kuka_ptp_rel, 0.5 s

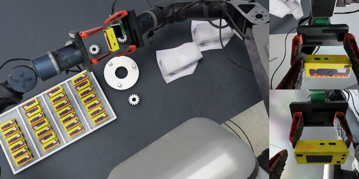R joints 16 145 -100 113 -67 12, 452 -85 310, -13 88 46, -79 19 -58, 85. L joints -34 152 -82 -50 24 -80, 461 -61 308, -2 -96 -27, 79 -18 59, 60. Camera 217 8 919, 15 -10 -98, -55 -84 0

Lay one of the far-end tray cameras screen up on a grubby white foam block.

R: PTP_REL {A1 0.02, A2 0.18, A3 -0.09, A4 -0.02, A5 0.02, A6 0.09}
R: GRIP(82.6)
L: GRIP(47.1)
